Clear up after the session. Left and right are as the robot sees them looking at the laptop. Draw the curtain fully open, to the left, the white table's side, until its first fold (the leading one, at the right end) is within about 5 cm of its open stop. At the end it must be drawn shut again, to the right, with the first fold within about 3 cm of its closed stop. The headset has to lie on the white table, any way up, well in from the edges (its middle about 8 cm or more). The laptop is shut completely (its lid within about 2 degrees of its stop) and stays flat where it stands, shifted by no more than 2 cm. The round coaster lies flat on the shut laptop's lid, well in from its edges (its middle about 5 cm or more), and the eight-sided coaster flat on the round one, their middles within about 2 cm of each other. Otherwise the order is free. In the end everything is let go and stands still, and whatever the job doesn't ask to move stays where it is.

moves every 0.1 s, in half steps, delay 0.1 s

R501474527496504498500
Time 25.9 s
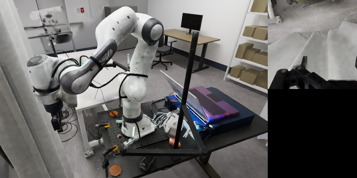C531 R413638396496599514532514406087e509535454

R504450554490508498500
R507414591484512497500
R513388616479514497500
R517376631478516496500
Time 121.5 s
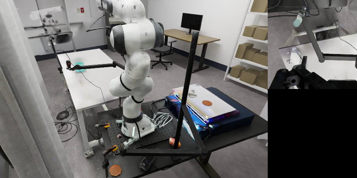C531 R465578541494599511405498469087e503540423

R356464434514448502500
R375470442513454500500
R395474450513460500500
R426480464512470499500
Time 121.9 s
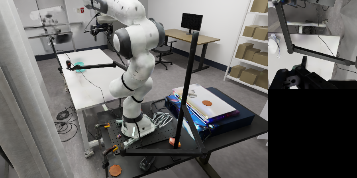C531 R442573531488598514416498445087e506541422

R450484475509478500500
R475488487505486498500
R492490494503492497500
R499492497
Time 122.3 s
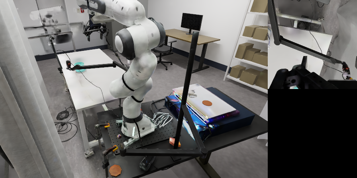C531 R433572527485598515423498436087e506541422

R501492498
R501494498
R501494498
R503494499
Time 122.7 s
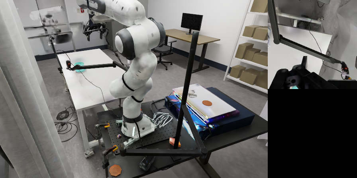C531 R433571527485598516424499435087e506541422

R504496500
R506498501
R508500502
R508502502
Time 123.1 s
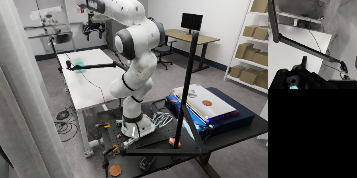C531 R432571527485598516424499435087e506541422

R509502500
R507500499
R506500501
R504500500
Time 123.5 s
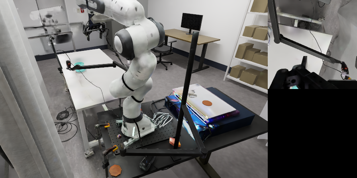C531 R433571527486598516424500435087e506541422

R501500498e503502497
R491500491503498499500e508502497
R478500481504496500500e516504499
R461500469508492502500e527504499
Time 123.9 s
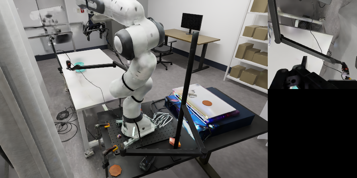C531 R433571527487598516424501435087e506541422

R446500455510488502500e541506501
R431498440514484504500e556508503
R420500426517482506500e566512506
R413502412518480508500e577514509
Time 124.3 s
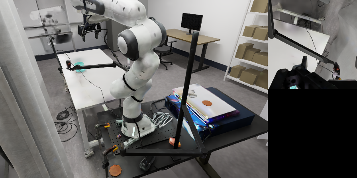C531 R425570521487597519430504428087e509541423

R410504395519478511500e584516514
R408506379520474514500e591520522
R409506363520472518500e598522532
R413504348521468521500e602524542
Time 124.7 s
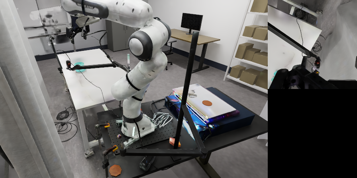C531 R411569505481595525441510420087e518542426

R421504332520464524500e602524556
R430502316516462527500e601526568
R442502304513460530500e595528581
R456500293509456533500e589528594
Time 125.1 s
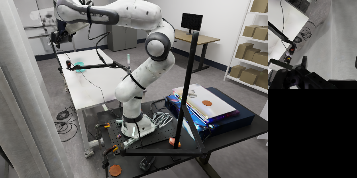C531 R397567480468590530458515411087e530544434

R474498283507454534500e579528607
R492498277504452535500e569530618
R512496272499450535500e557530625
R532496273493450534500e545530633
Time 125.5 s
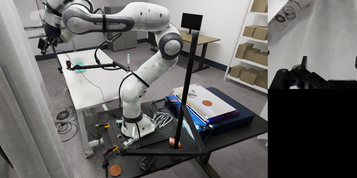C531 R392564447448582525479516403087e539547448

R552496275489448534500e530530637
R571498284485448533500e516530637
R588500294482448529500e503530638
R604500308481448527500e491530635
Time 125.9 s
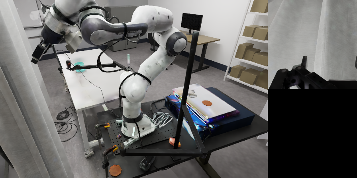C531 R399561412432573507504513401087e542550465

R615500322478450523500e479528627
R620502339477452520500e471528621
R624504359477454516500e464526611
R622506378476458513500e460526601
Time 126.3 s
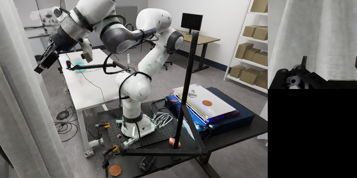C531 R415559385425564484528510405087e539552481

R616506397478460510500e459524589
R607508415479466508500e460522578
R592510434480470504500e463520567
R573512450484476501500e469518554
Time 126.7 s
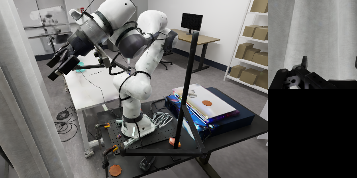C531 R431557369426557466546506411087e534554492

R552512469485484500500e476514542
R531512481487490499500e484512530
R518514490490494498500
R512514492490494498500
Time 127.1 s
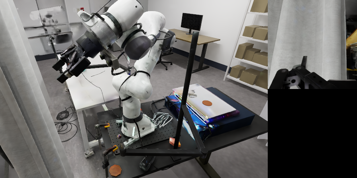C531 R438557364427555459551505414087e532555496

R511514494490496498500
R511514494490496498500
R511514494490496498500
R510512498493496497500
R507508499495496497500
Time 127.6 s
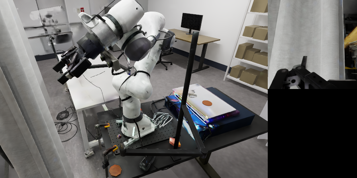C531 R439558363428555457552502415087e531556496

R504504502
hold
hold
hold
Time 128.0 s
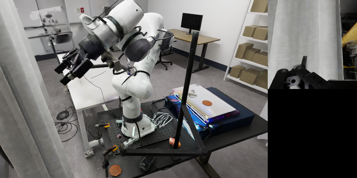C531 R439559364429554455554500416087e530556498

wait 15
R498496499
R498496499
R480496467
R462498434
R439500413
R420504402
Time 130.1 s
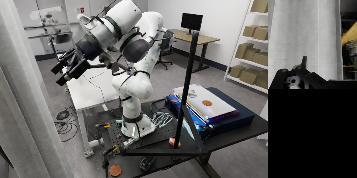C531 R437558360429554455554501416087e529554495

R411502406
R409500414
R427496444
R443494472
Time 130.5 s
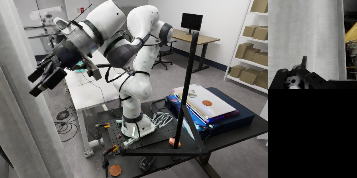C531 R424560348429554456554501416087e524544481

R463492499
R476490518
R483490532
R483492541
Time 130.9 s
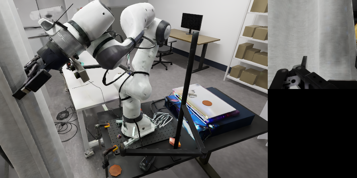C531 R416560347429555456552500415087e520541476

R472492562
R459492580
R439494615497502501500
R425494639496504500500
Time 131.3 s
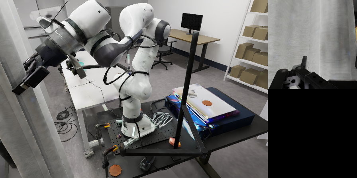C531 R412560353429555457552502415087e520542479

R415494657496506500500
R411494661496506500500
R412494658495506502500
R416496655497506503500
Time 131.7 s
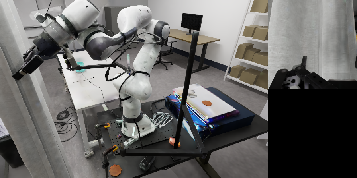C531 R398559375427556461548501412087e522546487

R417496653497508503500
R417498653498508504500
R417498651498506504500
R418498650498506504500
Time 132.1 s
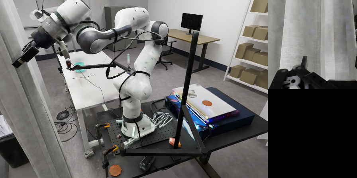C531 R383559399425556464543500410087e522549492

R418498650499506502500
R419498648499506502500
R417498647499506502500
R415500646501506503500
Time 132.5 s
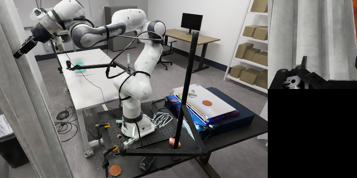C531 R370559422423555468538500408087e521550496

R424500623502504501500
R432502601502502501500
R446502565
R457504540501498498500
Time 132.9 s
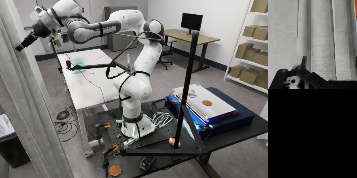C531 R359558444421554472533500406087e519551498

R471504515
R480504500
R487504490
R491504485
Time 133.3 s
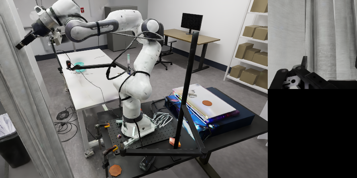C531 R356558449420554473532501405087e517551499

R491504485
R491504485
R491506485
R494506489
R499506493
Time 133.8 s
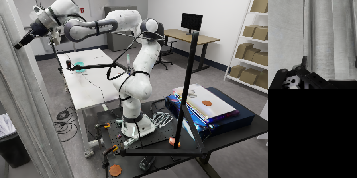C531 R355558448421554472534501406087e515551500

R503506499
R505504503
R505504503
R505504503
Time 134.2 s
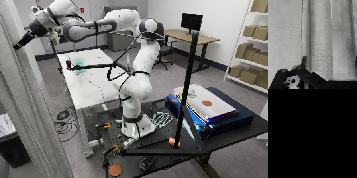C531 R354558447421554472534501406087e514550500

R505502503
R505502503
R505500503
R505500503
